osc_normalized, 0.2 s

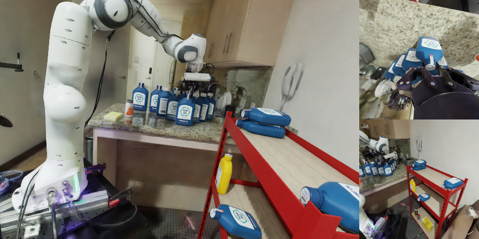R 667 5 195, 30 24 -92, -79 61 -9, 37. Camera -196 -661 342, 75 61 -27, 66 -74 15

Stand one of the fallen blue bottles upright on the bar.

[-0.006, -0.006, 0.006, 0.000, 0.015, 0.000, -0.71]
